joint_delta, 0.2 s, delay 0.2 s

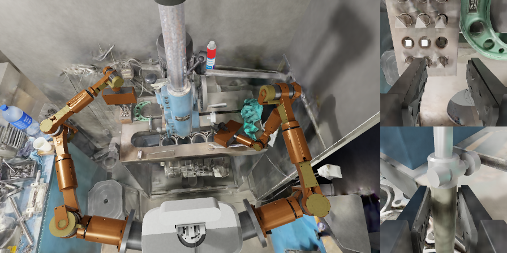R joints 15 80 -70 -114 148 -73 -9, 500 -169 31, 67 66 -34, 68 -73 -9, 15. L joints -4 59 -19 -70 -94 101 -53, 614 312 115, 0 0 -100, -1 -100 0, 24. Camera -84 -1 1084, 49 -3 -87, -8 -100 -1

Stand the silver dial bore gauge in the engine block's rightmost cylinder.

R499493510497501505487520 L500500500500500500500501
